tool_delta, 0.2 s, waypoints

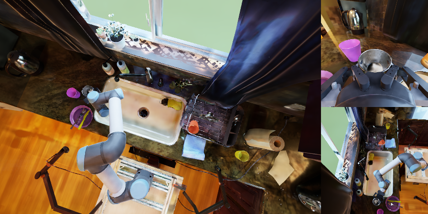R -577 1218 318, -63 45 64, 71 -1 70, 76. Camera 1271, 0 99 16, 100 0 0

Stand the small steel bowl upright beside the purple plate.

R493499502500500500460
